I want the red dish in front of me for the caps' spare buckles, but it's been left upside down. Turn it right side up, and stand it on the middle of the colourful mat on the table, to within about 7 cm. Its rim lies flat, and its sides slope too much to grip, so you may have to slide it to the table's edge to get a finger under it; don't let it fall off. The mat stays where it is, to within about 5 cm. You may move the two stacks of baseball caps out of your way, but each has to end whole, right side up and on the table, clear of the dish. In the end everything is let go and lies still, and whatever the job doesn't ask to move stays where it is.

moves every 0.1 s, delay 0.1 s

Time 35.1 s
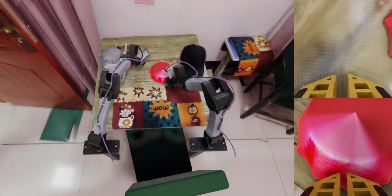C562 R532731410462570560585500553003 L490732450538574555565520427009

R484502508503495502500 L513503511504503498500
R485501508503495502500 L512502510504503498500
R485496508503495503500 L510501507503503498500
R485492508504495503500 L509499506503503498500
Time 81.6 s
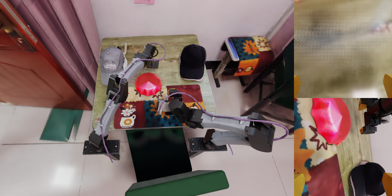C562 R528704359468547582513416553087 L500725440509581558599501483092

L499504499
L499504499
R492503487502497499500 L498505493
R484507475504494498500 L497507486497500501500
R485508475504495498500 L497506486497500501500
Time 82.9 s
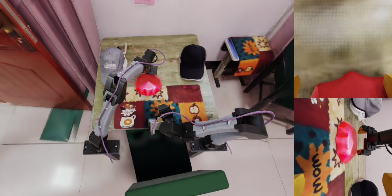C562 R513710337455540579496410544087 L497731428506587550599502484092

R493508478506499502506 L503492485501500498500
R490505476506498503506 L502493481500500499500
R484508468507496502500 L501496474498499499500
R489506477505498502500 L501496479
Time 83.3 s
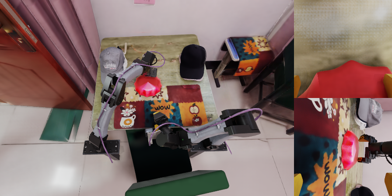C562 R508715328450537578490408538092 L496730423506587548599501485092

R489509482506498503500 L501499472497499500500
R489512485507496504500 L499501464496499500500
R491513486507496502500 L498502465495499501500
R497516492507495501500 L499503461494499501500
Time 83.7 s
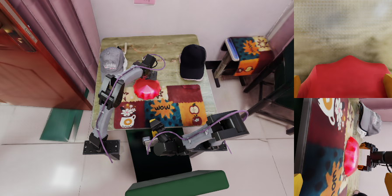C562 R503720321446534577486406532092 L496730414506589545599500486092

R502517498507495501500 L498504458494499501500
R505517500506496500500 L495505459493499501500
R504517500506495500500 L495506456493499501500
R501515500505494501500 L495508454492499502500
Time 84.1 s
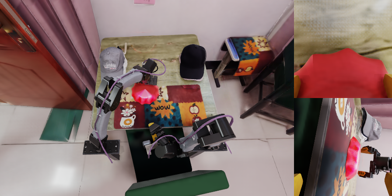C562 R503727319443530576483405525092 L496729404506591542599500487092

R502515500504495500500 L494509456491499502500
R502509499503496500500 L494510454490499502500
R500500498500497502500 L492511449489498503500
R502500499500497502500 L490511452490498504500
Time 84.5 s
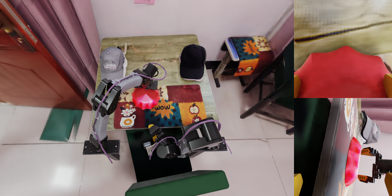C562 R502731319440527575482404520092 L497729394507592538599498487092

R504503499 L491511448489499504500
R505505499 L489511446488498504500
R505506499499498497500 L487511450488498505500
R504506500499499497500 L486512446487498505500
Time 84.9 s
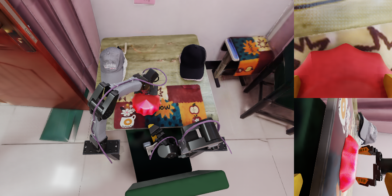C562 R502730319439525575484403520092 L497729381507594533599497488092

R503504500 L485513444486498506500
R503504500 L484513446487498506500
R503503500 L485514448487499506500
R501502500 L484514453488499506500
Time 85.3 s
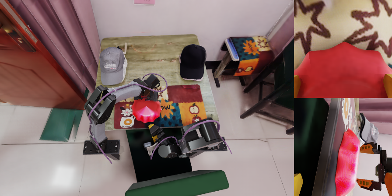C562 R503730319438526574483403520092 L497729371507596529599496489092

L483513456488499507500
L483514459488499507500
L482514462489499507500
R499498500 L482513465490499507500
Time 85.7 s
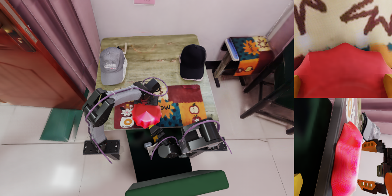C562 R503732319439528574481404520092 L497730364507597525599495490092

R499497500 L481514467490499508500
R499497500 L482514469490500508500
R499497500 L481514469490500508500
R499497500 L481514469490500508500
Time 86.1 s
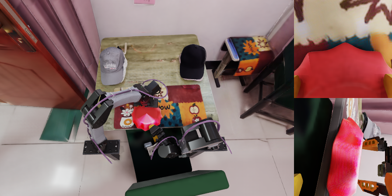C562 R503732319439528574481404520092 L497730360507597523599494492092

R499497500 L481515469490500508500
R499498500 L481514472491500508500
L480514475491501508500
L481514477491501508500
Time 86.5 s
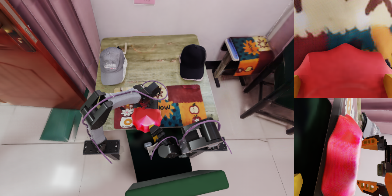C562 R503731319439527574482404520092 L497730358507597522600494492092

L481514478492501508500
L481514478492501508500
L481514478492501508500
L482513480492501508500
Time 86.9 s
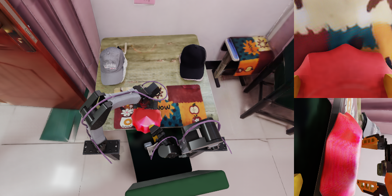C562 R503731319439527574482404520092 L496730357507597521600494493092

L484512483493501508500
L484512485493501508500
L485512486493501508500
L485512486493501508500
L485512486493501508500
L485512486493501508500
L485512486493501508500
L485512486493501508500
L485512486493501508500
L485512486493501508500
L485512486493501508500
R500500500 L500500500500500500500
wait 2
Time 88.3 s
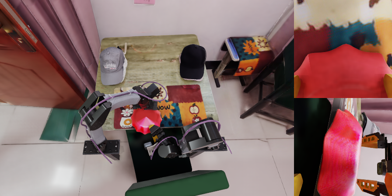C562 R503731319439527574482404520092 L496730356507598521600494493092

hold
hold
L498501495
L498501491
L497501487
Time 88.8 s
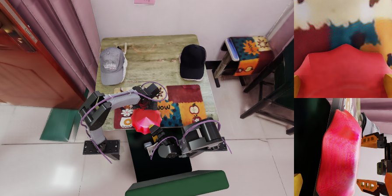C562 R503731319438527574482404521092 L495730355507598521600494493092

L497500487
L498500489
L498500492
L499500493
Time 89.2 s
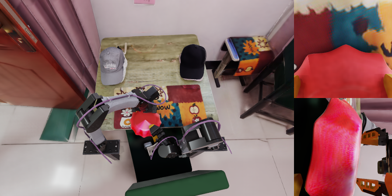C562 R503731319438527574482404521092 L495730351507598520600494492092

L499499493
L498499492
L499499494
L499499497
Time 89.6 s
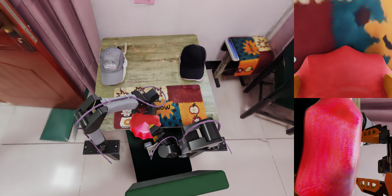C562 R503731319438527574482404521092 L494730348507598519600494492092

hold
L501498502
L501498502
L501498502
L501498502
L501499502
L501499502
L501499502
L501498502
L501499502
L501499502
L500499502
R500500500 L499485509
R500500499 L499472516
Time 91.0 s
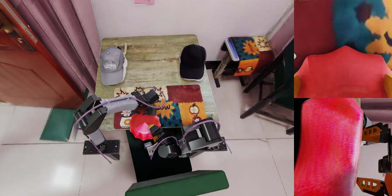C562 R503731319439527574482404520092 L494730348507598519600494492092

R499500499 L498460521
R500496499501500499488 L492455527504501498500
R500493498501500499488 L482457526506502498500
R500491498501500499493 L473460522506503498500
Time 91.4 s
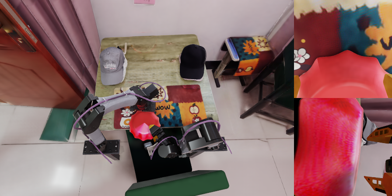C562 R503731319439527574482404520084 L491723351504598518600497494092

R500483498501500500481 L471460522507503498500
R499477498500500500482 L470460523508504498500
R499474498501500500491 L470462523509505498500
R496464503501500499481 L464458526510505498500
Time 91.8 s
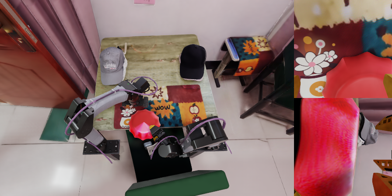C562 R503727319438527574483404521063 L480715355503598520600498494092

R492455507501500498481 L457454528511505498500
R484446515501500498472 L452450529512506499500
R479446521501499497482 L452448529512507499500
R473456527501497493474 L453448528512508499500
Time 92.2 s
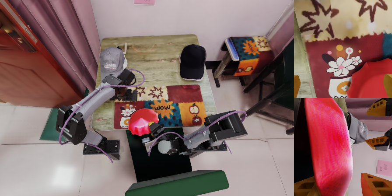C562 R500712322439523576489403521032 L464705361502597525600499495092

R469464529501495491482 L454450527512509499500
R469471526500494492482 L459454524511509499500
R472478520499492492489 L466458522511510499500
R477489512499491491494 L474461520510510499500
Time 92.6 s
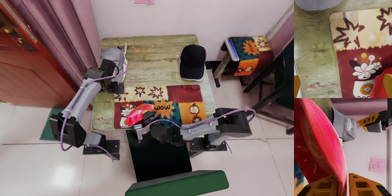C562 R492696335443521580491402520006 L447695367500595530600501494092

R482498505498490490500 L482467517510509498500
R484492503499492493500 L492473515509507498500
R486487502499494496500 L499480512508506498500
R487484501499495497497 L503482512508505498500
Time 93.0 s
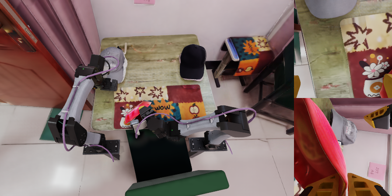C562 R488694339442525577484403520005 L440690369501595532599502490092

R488483501499495499497 L502482513509503497500
R490484501499496499497 L502481514509503497500
R492485501499496499497 L502481515509502497500
R492484500499496500497 L501483514509502498500
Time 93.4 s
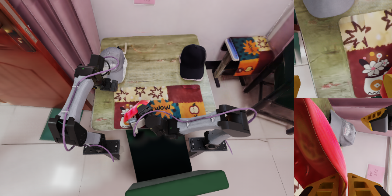C562 R486692340441526576482404520005 L441689369503595532599502487092

R492483500499496501497 L501489511507501498500
R492482500499496501497 L501493508505500499500
R493483499499497501497 L501494507504500499500
R494484499499497502497 L501495506504500500500
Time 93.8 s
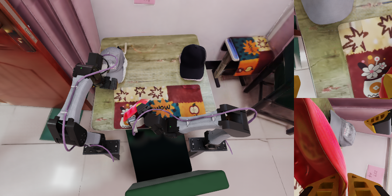C562 R485690341441527576481404520005 L441687371505593535599500486092

R495486498499497502497 L500497504
R495487498499497502497 L500499502
R495487498499497502497
R495487498499497502497
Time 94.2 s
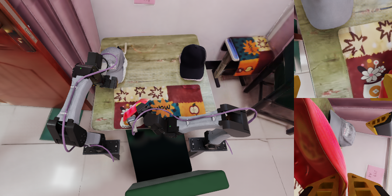C562 R485690341441528576480404520005 L441685372505592539599500486092

R496487499499497503497 L499502499
R498491499500498502497 L499502499
R500493499 L500502499
R501493499 L500502499
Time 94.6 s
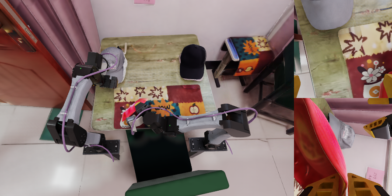C562 R483688341440528575480404520005 L441685372505592539599500486092

R501494499 L500502499
R500496500 L500502499
L500502499
L500502499
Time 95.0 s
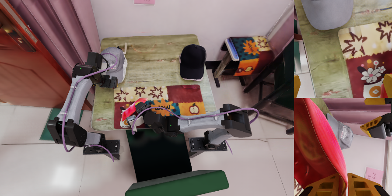C562 R484687340439527574481404520005 L441685372505592539599500486092

L500502499
R506498506492504502497 L500502499
R513497512485508503497 L500502499
R519496518479512505497 L500502499
R524498519476514506497 L500502499
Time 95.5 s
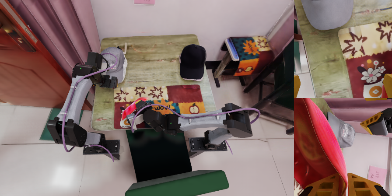C562 R485685343441531575484405526005 L441685372505592539599500486092

R526507517474514504497 L500502499
R526514515472514503497 L500502499
R527518514471514502497 L500502499
R527519513471515503497 L500502499
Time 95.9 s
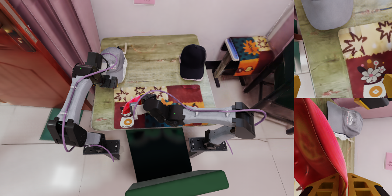C562 R491681350449543574496412548005 L441685372505592539599500486092

R528520512471515503497 L500502499
R528521510471515504497 L500502499
R527523509471514504497 L500502499
R526525508471514504497 L500502499
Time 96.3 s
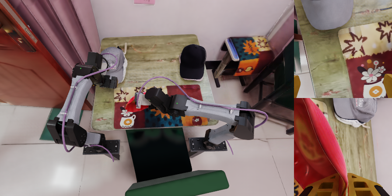C562 R499684356457559568509427568005 L441685372505592539599500486092

R525526507471514504497 L500502499
R524527506471514504497
R523531504471514504497
R522534503470513503497
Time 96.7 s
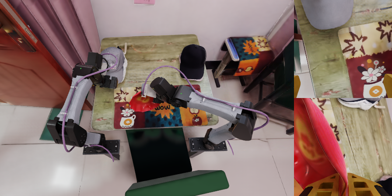C562 R507687362462571559525447581005 L441685372505592539599500486092

R520538502469513502497
R519539502469513502497
R519541500469513503497
R519541498469513503497
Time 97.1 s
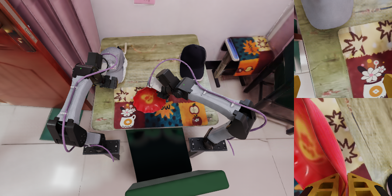C562 R516694367465583544541472587005 L441685372505592539599500486092

R518539496469513504497
R518539495468513503497
R517536494468513504497
R517534493468513504497
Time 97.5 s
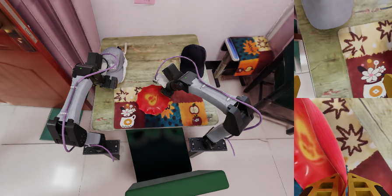C562 R522702370465589528554495584005 L441685372505592539599500486092

R516534491468513504497
R515535489467513505497
R515537487467513505497
R515539485466513505497
